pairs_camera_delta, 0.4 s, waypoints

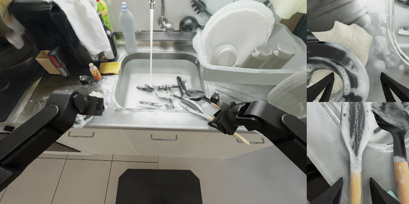R 239 71 539, -31 21 93, 66 -65 37, 44. L -249 25 566, 3 17 98, 100 4 -4, 78. Base. Camera 649, -1 -50 -86

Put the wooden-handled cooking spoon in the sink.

R: position x=+0 y=+0 z=+0 rotation rx=+0.7 ry=-0.1 rz=-0.2 grip=-44 | L: position x=-1 y=+1 z=+0 rotation rx=-0.5 ry=+0.0 rz=+0.0 grip=-40 | base forward=+0 left=+0 turn_left=+0.0
